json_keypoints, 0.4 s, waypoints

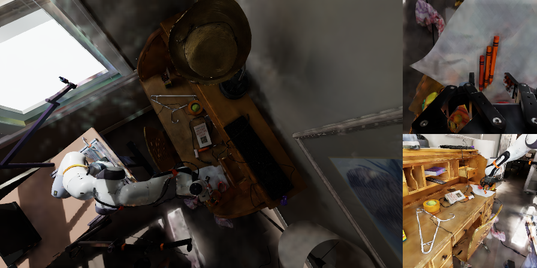R 496 -587 40, 8 -19 -98, 93 36 0, 45. Camera 595 -426 1302, 10 12 -99, 74 -67 0
{"arm": {"points": [486.8, -564.0, 157.5, 465.5, -599.1, 40.1, 526.2, -575.3, 40.1]}}

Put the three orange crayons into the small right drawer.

{"arm": {"points": [489.7, -570.8, 131.8, 470.7, -609.6, 15.2, 531.1, -585.4, 15.5]}}
